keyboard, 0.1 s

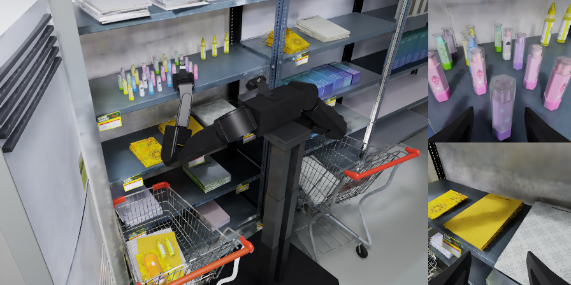R 168 997 1755, -90 19 40, 41 0 91, 55. L -159 780 1720, -16 15 98, 99 -1 16, 49. Camera 1214, 0 56 83, 100 0 0

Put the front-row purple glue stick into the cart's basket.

L> a1 f1 w4 z2
